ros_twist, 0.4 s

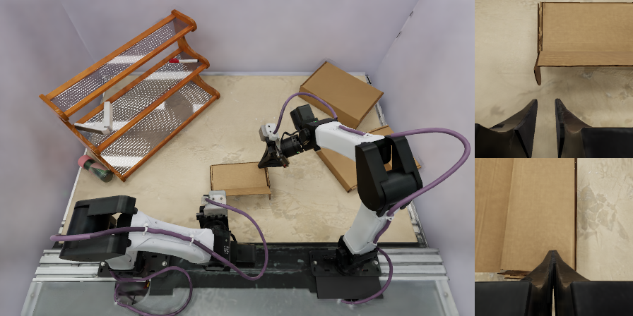R 291 -69 84, -16 88 -44, 99 13 -8, 0. L 139 72 74, 91 6 -42, 6 -100 1, 20. Camera -114 13 861, 48 -1 -88, 0 -100 1

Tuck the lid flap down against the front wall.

right_twist: {linear: {x: -0.004, y: -0.010, z: -0.042}, angular: {x: 0.07, y: -0.03, z: -0.05}}
right_gripper: {position: 0.000}
left_twist: {linear: {x: 0.031, y: -0.027, z: 0.076}, angular: {x: -0.37, y: -0.01, z: 0.03}}
left_gripper: {position: 0.007}
